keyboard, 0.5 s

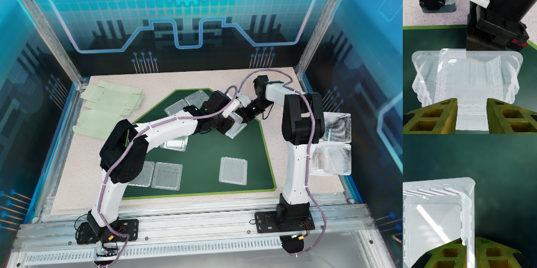R 167 807 585, -51 86 6, 65 34 69, 5. L 101 714 518, 47 72 51, 73 0 -69, 25. Camera 824, 0 85 53, 100 0 0

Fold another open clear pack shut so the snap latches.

R> a1 r9 s2 j1 z27
